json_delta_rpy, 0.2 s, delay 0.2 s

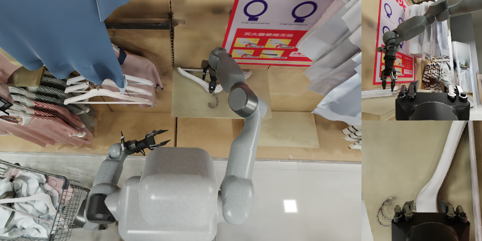R 659 -202 38, 1 0 -100, 99 -17 1, 64. L 347 40 90, 28 -92 26, -95 -30 -3, 55. Camera -9 -47 1312, 34 2 -94, 2 -100 -1

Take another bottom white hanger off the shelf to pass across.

{"right": {"rotation": {"roll": -0.2, "pitch": 0.3, "yaw": 0.0}, "grip": 0.28}, "left": {"position": {"x": 0.3, "y": 0.3, "z": 0.3}}}
